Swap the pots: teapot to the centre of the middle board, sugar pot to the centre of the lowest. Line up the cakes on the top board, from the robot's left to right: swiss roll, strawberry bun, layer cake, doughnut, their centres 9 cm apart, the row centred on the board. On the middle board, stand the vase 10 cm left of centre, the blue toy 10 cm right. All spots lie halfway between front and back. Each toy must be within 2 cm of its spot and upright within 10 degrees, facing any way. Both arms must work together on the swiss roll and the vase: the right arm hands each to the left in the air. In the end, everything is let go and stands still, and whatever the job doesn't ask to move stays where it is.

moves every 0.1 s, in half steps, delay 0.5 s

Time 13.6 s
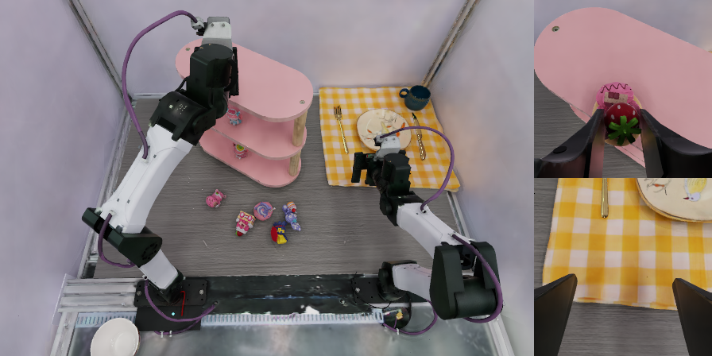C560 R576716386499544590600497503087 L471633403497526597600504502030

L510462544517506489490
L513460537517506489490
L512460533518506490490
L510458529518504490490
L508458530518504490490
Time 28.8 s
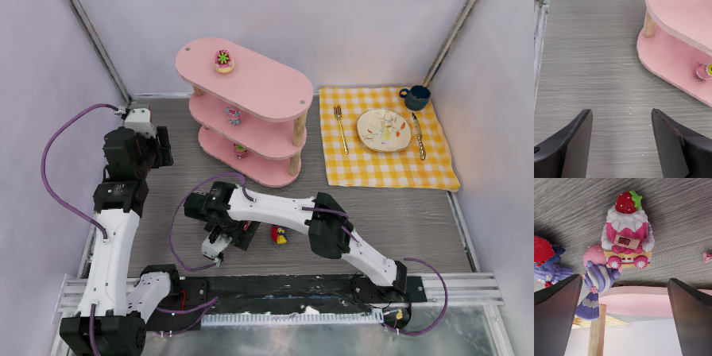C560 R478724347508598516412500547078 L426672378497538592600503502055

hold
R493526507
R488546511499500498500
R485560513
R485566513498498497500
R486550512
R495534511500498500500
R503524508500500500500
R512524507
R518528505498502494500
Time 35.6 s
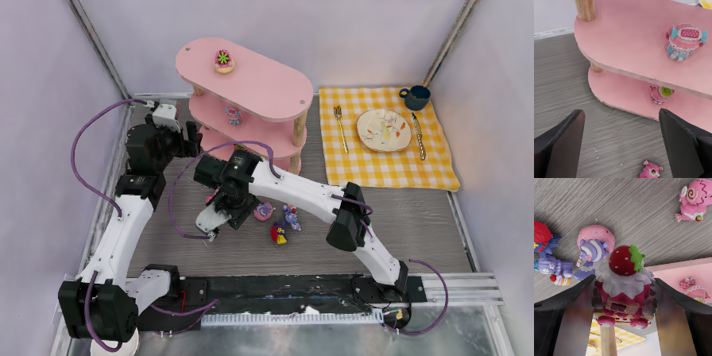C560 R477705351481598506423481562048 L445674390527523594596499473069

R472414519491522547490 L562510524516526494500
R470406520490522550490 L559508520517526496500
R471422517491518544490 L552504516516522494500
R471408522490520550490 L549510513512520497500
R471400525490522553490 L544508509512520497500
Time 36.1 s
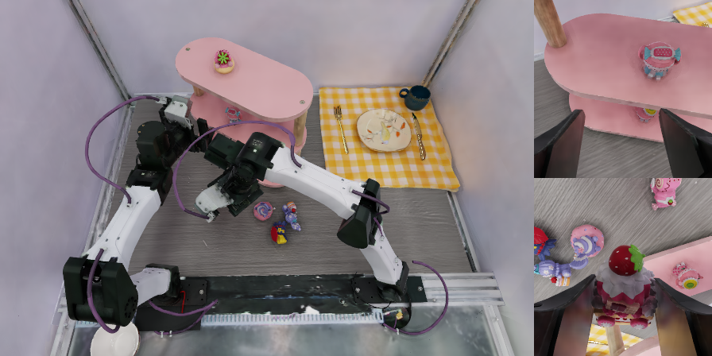C560 R477693354464593504436472571048 L455675397540515590591498459069

R467414520491518547490 L536508507511516498500
R468402524490520550490 L528510503508512497500
R468394524490520553490 L521510498504508499500
R468408521491516547490 L517510496504508499500
R472398526491518552490 L516514494502506499500
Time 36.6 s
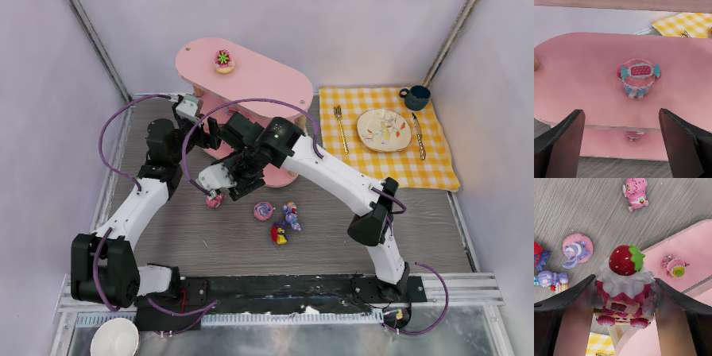C560 R477681357448585504450465579048 L462675400550508586587499450069

R475390527491518554490 L514516496
R473400525492516549490 L511518495
R475390531492516553490 L508512497
R476384536492516556490 L503506501
R477400530493514551490
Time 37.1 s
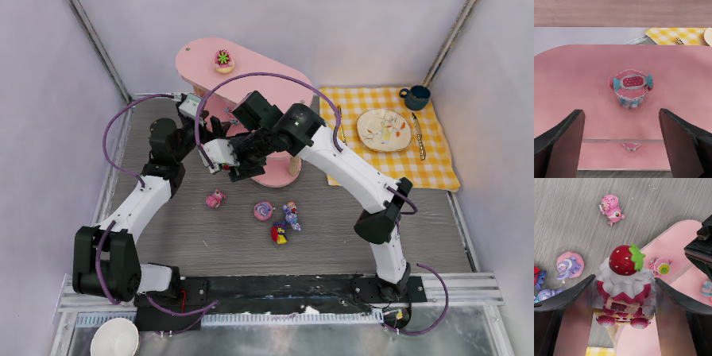C560 R476669361433574506466462586048 L464674401553504585585501447069

R482390538494516552490
R484382540494516555490
R483394536495512549490
R489392548494514552490
R494390555492514553490
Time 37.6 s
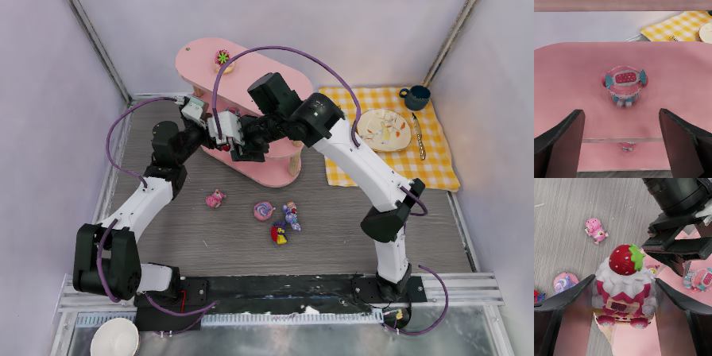C560 R476658366420560511484463591048 L466676401554504584584500446069

R492400549495510549490
R498402562496512551490
R498410569493510551490
R498422562494508545490
R503436575493510543490
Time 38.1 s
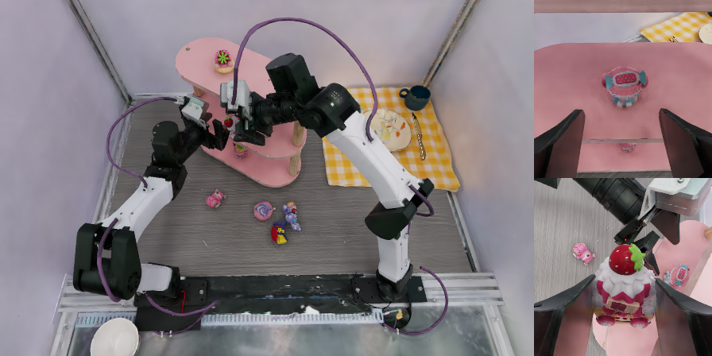C560 R477647373412545517501468595048 L466676401554504584584500446069

R501450581492508542490
R493462565495504535490
R493482572492504532490
R491498576490504528490
R491508583489504527490
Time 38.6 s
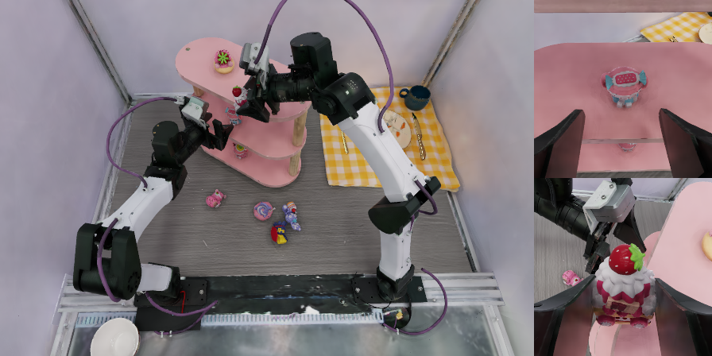C560 R482636384407527524518475595048 L466676401554504584584500446069

R494516588489506527490
R495522585490506524490
R491522573490504521490
R488514561495502521490
R487512552498500518490
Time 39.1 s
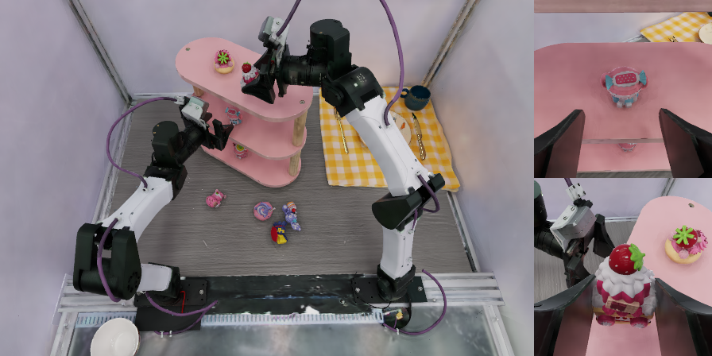C560 R485631394405514529526484595048 L466676401554504584584500446069

R491514547498500516490
R491516544497500514490
R491520544497500514490
R490524546496500512490
R490526546498500511490
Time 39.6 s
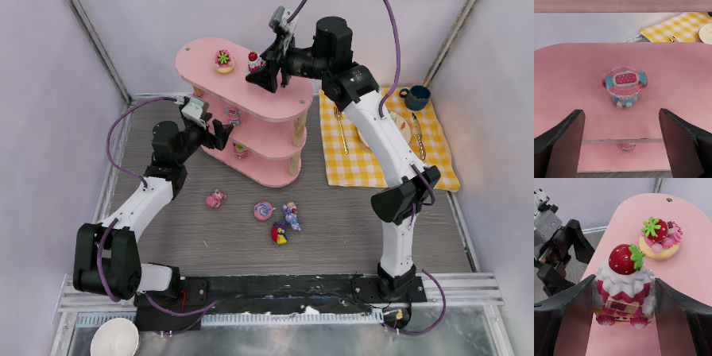C560 R487633404406509532532492594048 L466676401554504584584500446069

R489522541498500511490
R490518536499500510490
R488516529500500507490
R489516527502500506490
R489518527
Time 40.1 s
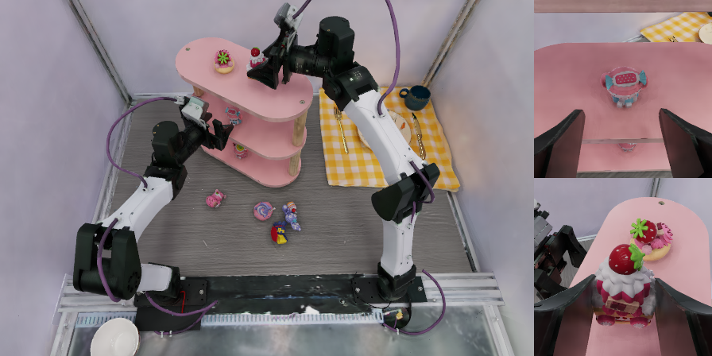C560 R488634407406505533533496594048 L466676401554504584584500446069

R488518525
R488518525
R492510520
R498496511
R501484502505500504490
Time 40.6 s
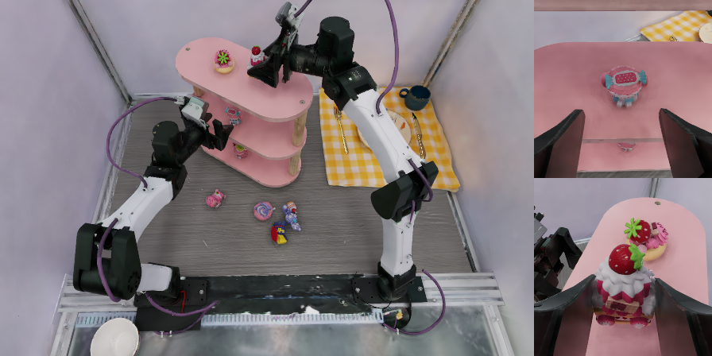C560 R488634409406504533533497594048 L466677401554504584584500446069

R502478496505500504490
R501484494
R502488492
R503490493
R503490493
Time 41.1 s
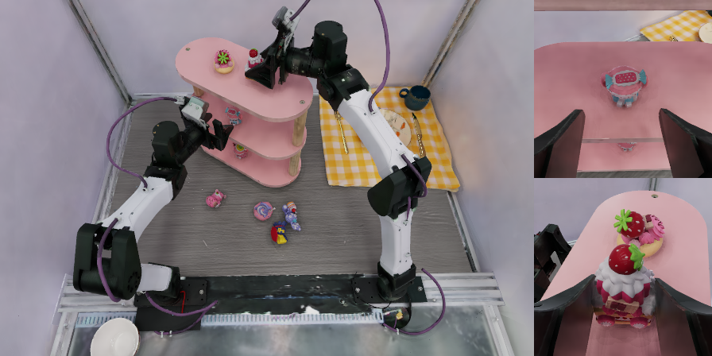C560 R486638413406503534534499594048 L466677401554504584584500446069

R503490493
R503490493
R503492493
R503492493
R503492493
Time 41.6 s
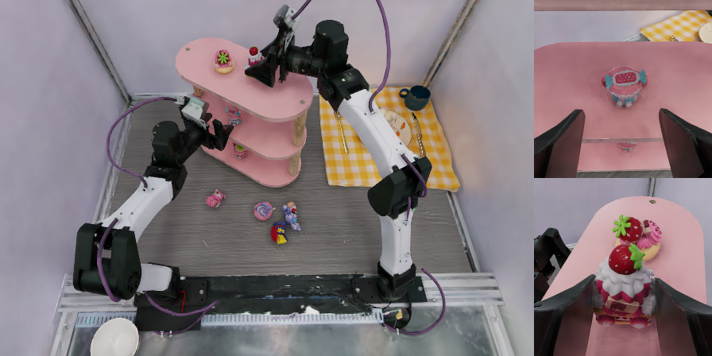C560 R486638413406502534534498594048 L466677401554504584584500446069

R501492494
R501492494
R501492494
R501492494
R501490494
R501492497
R502496499
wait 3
R493504504506500501490 L512504518500512500500
R488508508509500503490 L521510532501522502500
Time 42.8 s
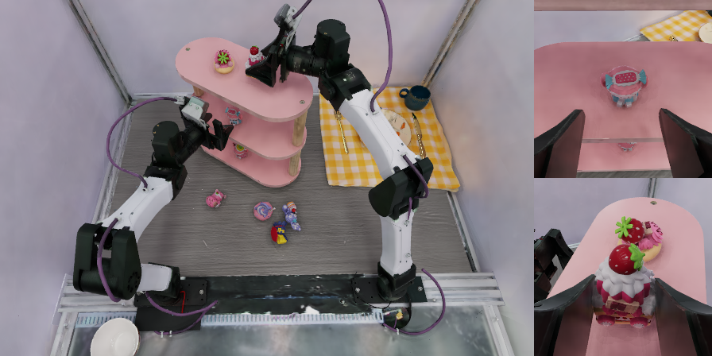C560 R487636412406502534534498594048 L466677401554504584584500446069

R484512508512500504490 L528510541501528502500
R487514509512500504490 L524500532506526501500
R488520508508500502490 L518484524509518499500
R491522504504500499490 L516472520512512499500
R493522500 L516470520514506500500
R493520500502500499490 L513476520512504499500
R493522500501500497490 L510482518510502501500
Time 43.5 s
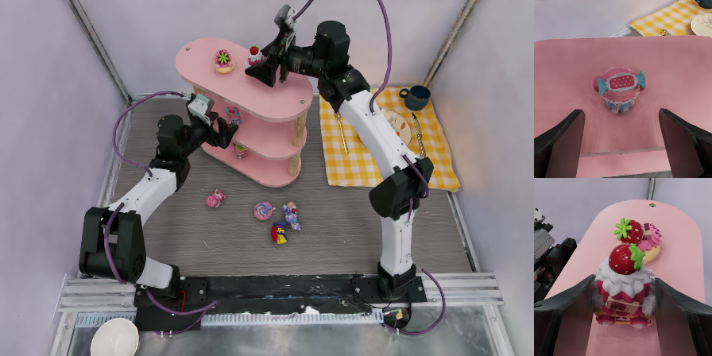C560 R486637413406500534534496594048 L470682406562509578578497438069

R493522500 L514482517510502501500
R493526500499500498490 L517480518510502501500
R493526500 L514480517510502501500
R492520503 L509480513510500501500
R492514503 L503480508510500501500
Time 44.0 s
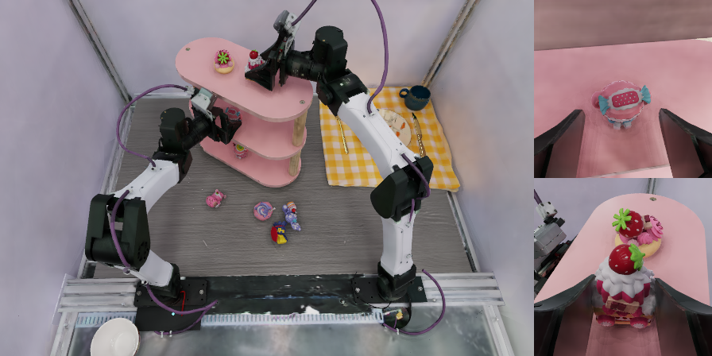C560 R486640413406501534534497594048 L472682409565508576576497435069

R493510500 L502480506510500501500
R493510500 L502480506510500501500
R493512500 L502480506510500501500
R494508502 L501482504510500501500
R494506502 L501486504507500500500
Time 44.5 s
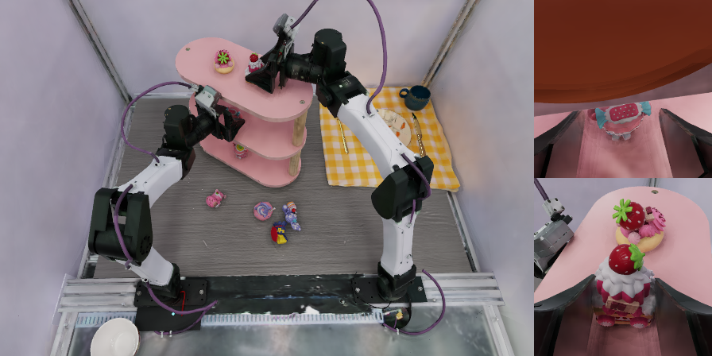C560 R486642413406502534533498594048 L474682411566508575575497434069

R496502501 L499494503
R496502501
R498504501
hold
hold
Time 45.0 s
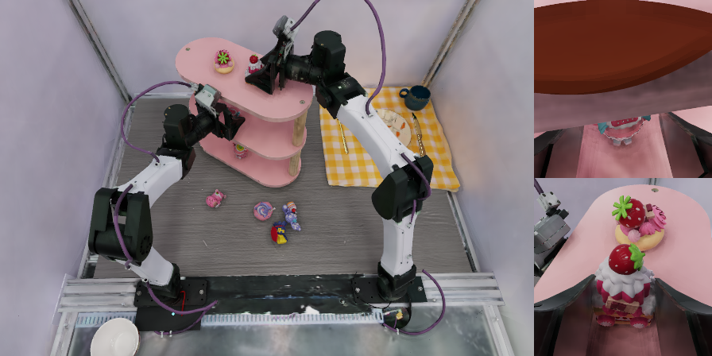C560 R486643413406502533533497594048 L474679411566505575575500434069

hold
hold
R501502502499500498526 L500502500498500501460
R501502502499500498526 L499502498498500501460
R501502502499500498525 L499502498498500501460
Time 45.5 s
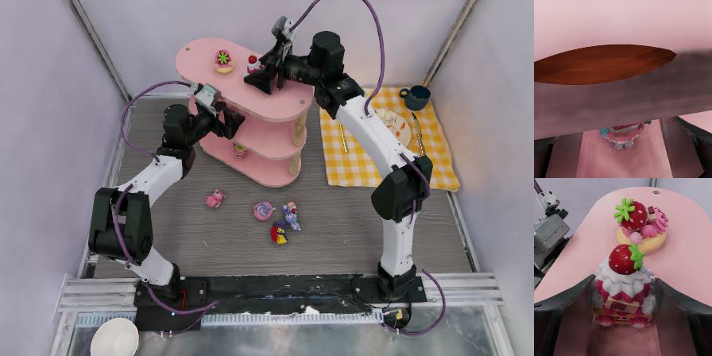C560 R485643413406501533533497594048 L474679411566504575575500434069

L499504498497500499460
L499504498497500499460
L499502498497500499460
hold
hold
hold
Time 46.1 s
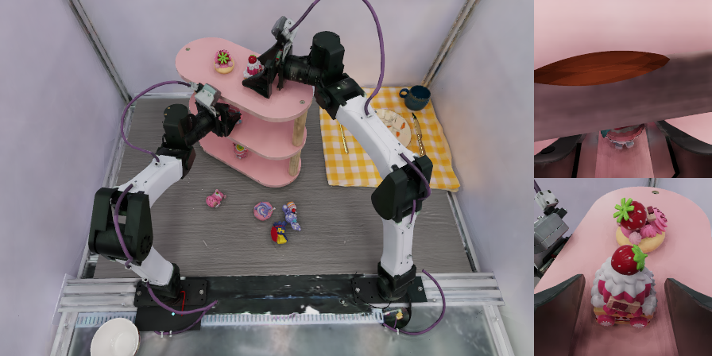C560 R485643413406501534533496594073 L474679412566504575575501434041

hold
R498504501
R499506503
R499504503
R499504503
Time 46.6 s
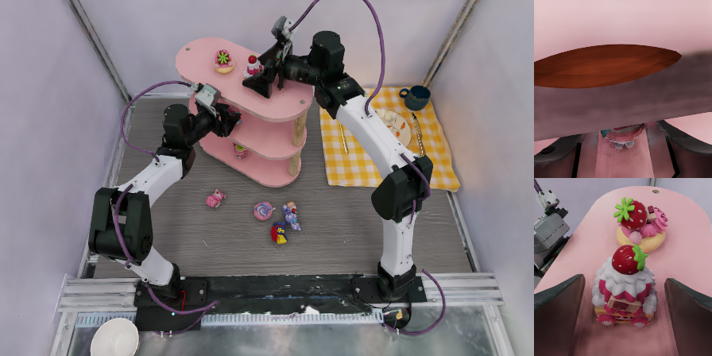C560 R486643413406502534533496594073 L474679411566504575575501434041

R499504503
R499506503
R499506503
R499506503
R499506503
R499504503
R498504501
R498504501
R499506503
R498504501
R498504501
R499504503
R499504503
R498504501
R498504501
R498504501
R498504501
R498504501
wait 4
R522494493 L489492488
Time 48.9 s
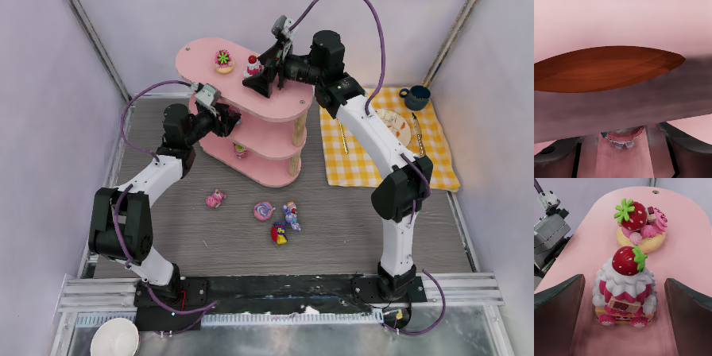C560 R485643413406502534533497594073 L474679411566504575575500434041

R544488487 L478482478
R561476466502506499500 L458472466
R575452443504514499500 L442462457
R576430430508516502500 L442462457506502498490
R548424417511524502500 L440472451506504498490
R524434414511532502500 L441486448504508499490
R506458423507536500500 L445498450503508501490
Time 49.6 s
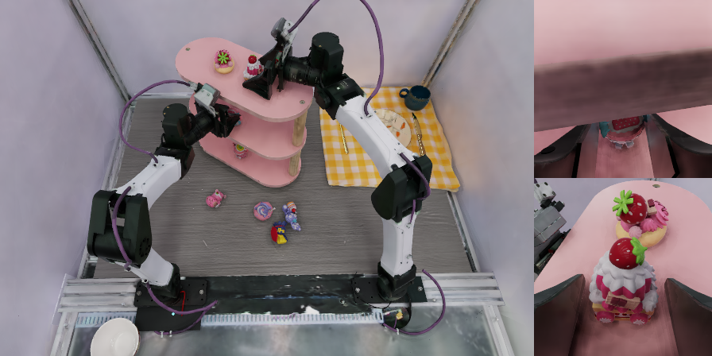C560 R487647413406504534534499594073 L472678410566507575575498434041

R482474423506536501500 L440512454504508499490
R474482433506538501500 L443522454506510501490
R478492450504540502500 L449532457506510501490
R474490455505540504500 L450538466508510502490
R474486457508542504500 L454542471512510504490
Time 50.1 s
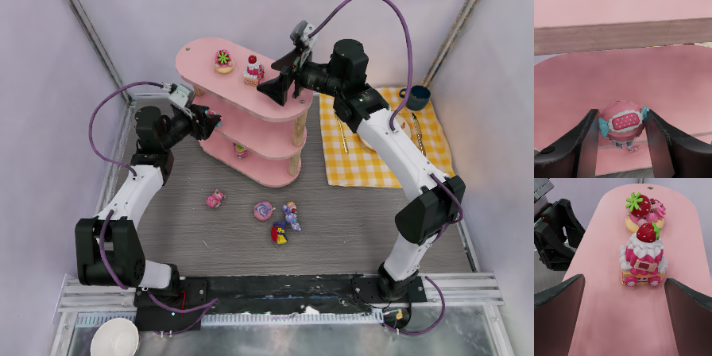C560 R494637398411501545545495589073 L457671402564505577577498436041

R479482461509540506500 L460540476513510505490
R477484458510542508500 L459548482514510507490
R478488460511544509500 L459554486516510509490
R481490465509542511500 L464562490516510509490
R478510474508544509500 L466566492513508508490
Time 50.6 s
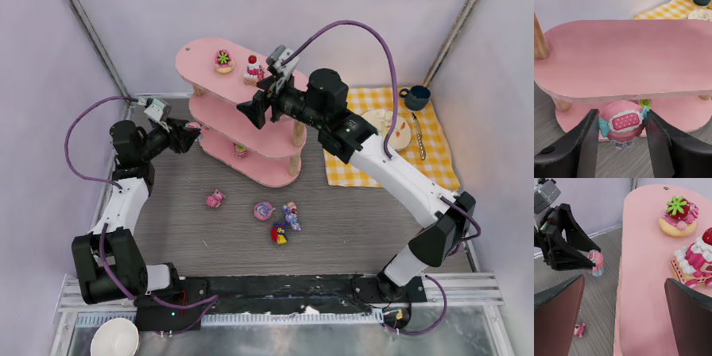C560 R483638385419503558558493581073 L445679395564507577577493437041

R477532487506548508500 L469560494516508509490
R472558495502548506500 L469552494517508510490
R473582503501546504500 L475542495517508510490
R483586511501546504500 L481536493516508509490
R492578517503546508500 L487530495516508509490
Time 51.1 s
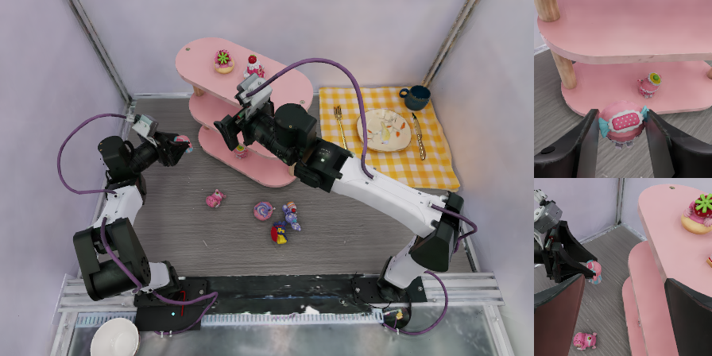C560 R474638374430498571571491570073 L435690392564507577577492437041

R501548516503536508500 L494522494514508510490
R502548513502532511500 L497516495513506508490
R503554512502532511500 L501508494513506508490
R499570513502534511500 L504506495510506508490
R496566508501526504500 L502508496509504506490
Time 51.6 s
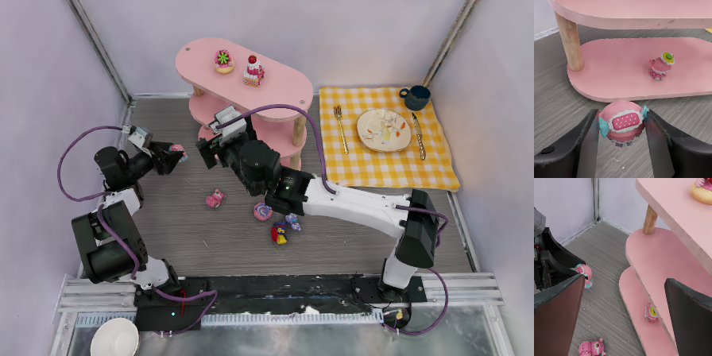C560 R466654373449498586585490551073 L430698392564507576577494436041

R498574508499526503500 L502510496507504507490
R502570511501528504500 L502510496506504506490
R503574512500532507500 L501508497505502504490
R502564506501524504500
R501566509501524504500
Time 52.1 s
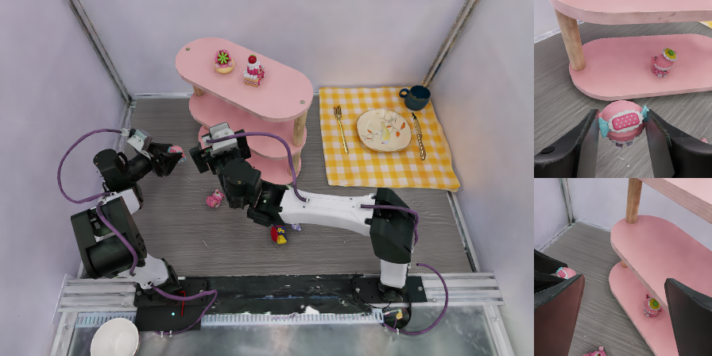C560 R463666375465495593593493535073 L429699392565506576576497435041

R505558511500526507500
R504564514502530511500
R502550511500522507500
R504550514502522506500
R509544520501524509500
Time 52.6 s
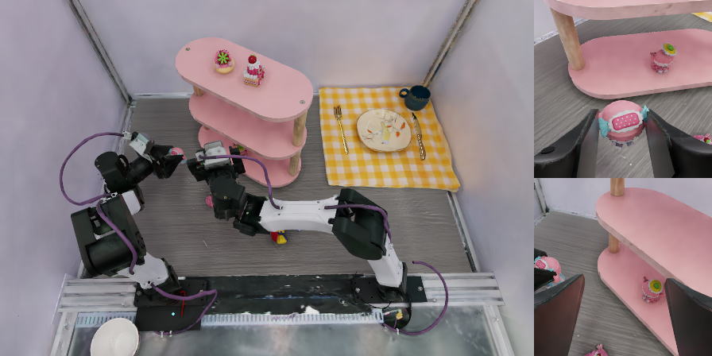C560 R462682378479496598597492521073 L430700391566505575575500434041

R509550528503528512500
R510544525503522508500
R518550534501524504500
R526546543502524506500
R529542553504526509500
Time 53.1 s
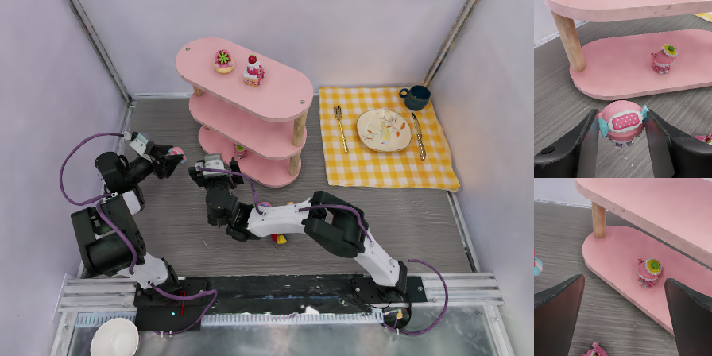C560 R463695381493495600600494507073 L430700391566505575575501434041

R528538549502522506500
R529536543499520503500
R522524536499516503500
R517514532501514504500
R517516532502512503500
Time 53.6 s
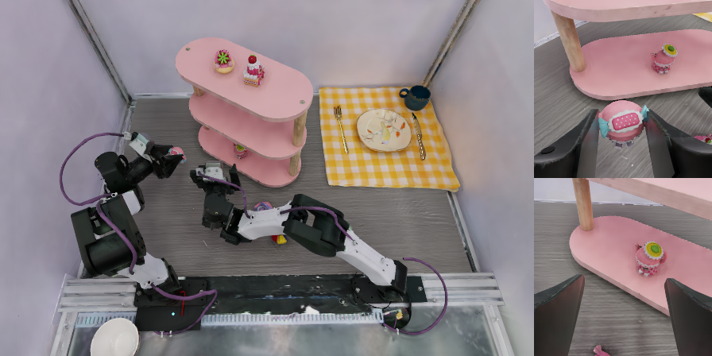C560 R463707385506494600600498494073 L430700391566505575575501434041

R517520529500512500500
R515518526501510497500
R513512523499508498500
R512508521500508500500
R512508521500508500500
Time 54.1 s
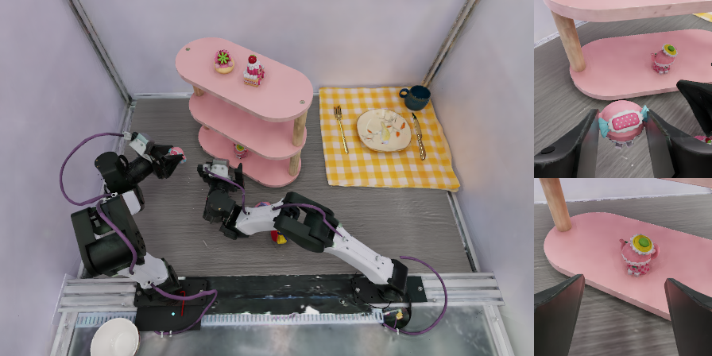C560 R467714391516494598599500484073 L430700391566505575575501434041

R510510522500508500500
R510510518499506496500
R507506514
R506498513
R505496511
